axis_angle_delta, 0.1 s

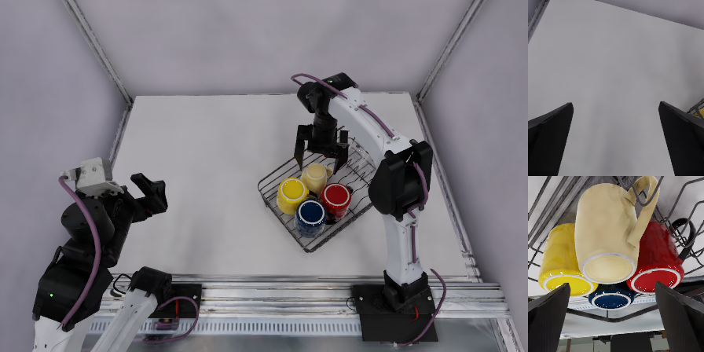R 327 -118 154, -5 -2 -100, -16 -99 3, 86. L 187 298 298, 97 5 -25, 11 -97 21, 86. Camera -113 13 858, 50 3 -86, 1 -100 -3

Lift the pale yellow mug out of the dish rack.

right position: 0.5 0.2 -2.0; rotation: 0.43 -0.90 0.04 2.2
left position: 0.0 0.0 0.0
